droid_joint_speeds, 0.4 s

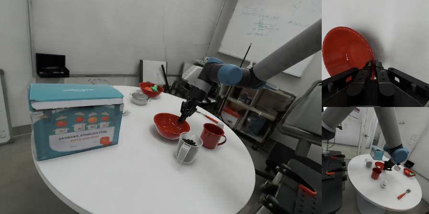R joints -211 -49 99 -128 -71 -33, 607 -115 56, 0 38 -92, 0 -92 -38, 5. Camera 270 497 402, 56 -72 -42, -69 -68 25

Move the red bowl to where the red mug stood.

[-0.02, -0.06, -0.03, 0.10, 0.00, -0.02, 1.00]
